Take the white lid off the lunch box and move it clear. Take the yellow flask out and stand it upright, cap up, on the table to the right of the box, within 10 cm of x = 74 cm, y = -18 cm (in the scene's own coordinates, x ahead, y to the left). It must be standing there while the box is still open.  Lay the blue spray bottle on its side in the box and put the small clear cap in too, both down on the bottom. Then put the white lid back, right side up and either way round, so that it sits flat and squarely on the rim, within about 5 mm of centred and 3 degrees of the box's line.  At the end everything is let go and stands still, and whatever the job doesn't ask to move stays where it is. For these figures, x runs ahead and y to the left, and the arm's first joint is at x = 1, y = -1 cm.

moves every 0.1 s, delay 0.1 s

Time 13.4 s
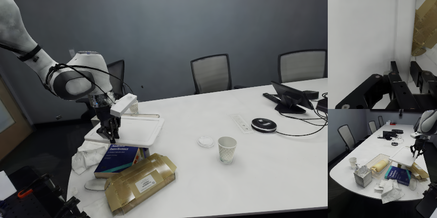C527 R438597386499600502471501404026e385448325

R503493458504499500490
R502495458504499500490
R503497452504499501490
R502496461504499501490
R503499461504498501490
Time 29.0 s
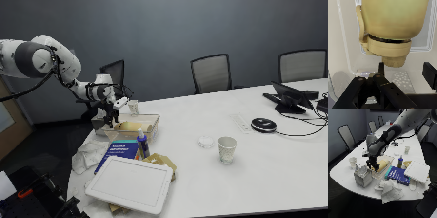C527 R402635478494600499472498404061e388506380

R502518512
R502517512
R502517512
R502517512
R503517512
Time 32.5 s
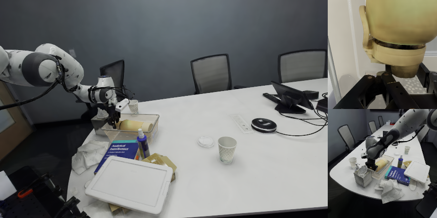C527 R404638483495600502473501404043e388512381

R505423480500499510490
R503426476501499516490
R501428473502499521490
R501430472502498523490
R499430473503498524490
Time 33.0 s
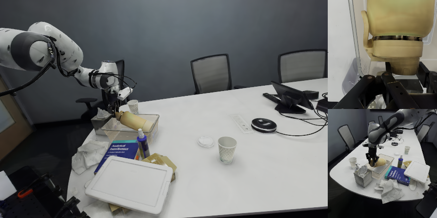C527 R408616483483598506474501404042e394498375

R496429474503498524490
R498427476504500523490
R501424477505502522490
R508420478505506521490
R514417477505508519490
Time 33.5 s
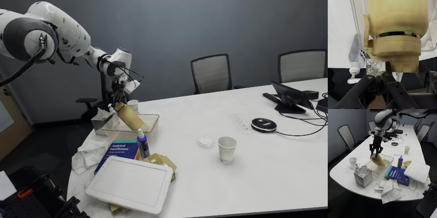C527 R413595478458590513472501404042e405489365

R518415477505510518490
R519413478505512517490
R509432481504508512490
R507438482503507510490
R504442483503507511490
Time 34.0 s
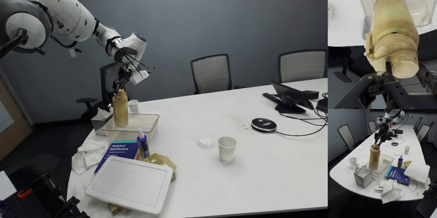C527 R425572474445579526459501409042e412482355

R501447485503506511490
R500450485502506510490
R494461487501504507490
R489469489500502505490
R485475490500501504490
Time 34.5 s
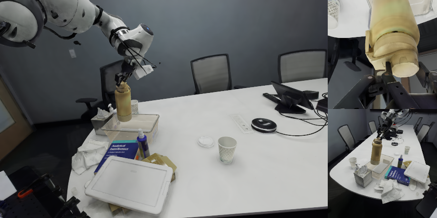C527 R431562472442574533452501412042e413479350

R483478491500501504490
R484478490500501504490
R486478490500501504490
R489480490
R492484491
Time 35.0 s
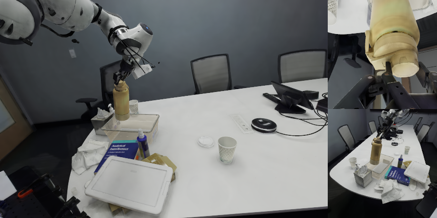C527 R429559472440572534452501412042e413477349

R495490494
R498496497
hold
R501502502
R502503503
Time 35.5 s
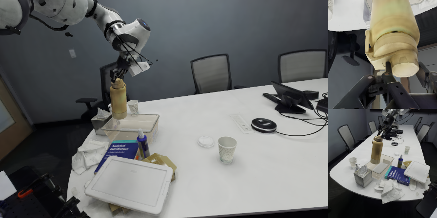C527 R427555469439572533452500412042e411473347

R502502503
R502501504
R502501504
R512501500499502499490
R522501495499504499490
R536501490498507497490
R545501485498508496490
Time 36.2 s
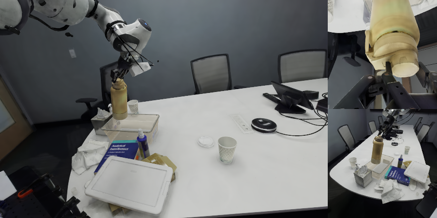C527 R429556468440572534450499413042e412473346

R549501484497509495490
R549500482497509495490
R548498482496509494490
R547498482496509494490
R534498487497507494490
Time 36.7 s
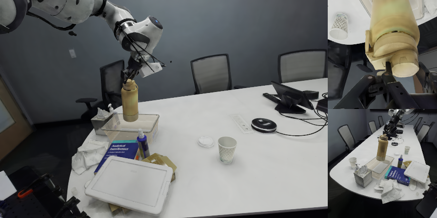C527 R446557461445574539440497420042e415473343

R535498486497507494490
R537499485496507493490
R544499482496508493490
R536500485496506494490
R539500484496507493490
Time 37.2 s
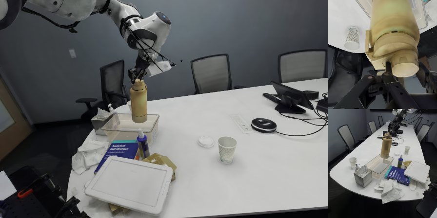C527 R458556456451577542433497426042e416473340

R541500483495507493490
R546500482495508493490
R537500486496506493490
R539501485496506493490
R541502485495507493490
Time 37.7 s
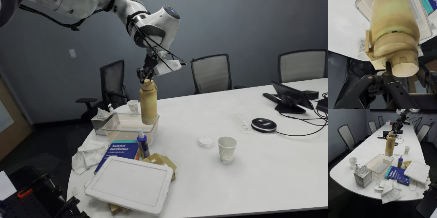C527 R471556449458579543426497433042e417473338

R547504483495508493490
R538503487496506494490
R540508487496506494490
R543513488496507494490
R548517486495508493490
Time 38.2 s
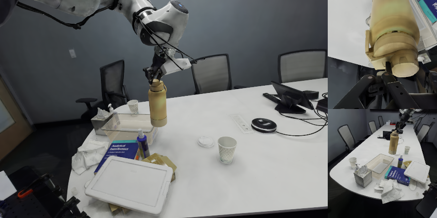C527 R484556442465582544420497441042e419474337

R539515490496506494490
R537522491496505494490
R535529493497505494490
R536536492496505494490
R530544494497504495490
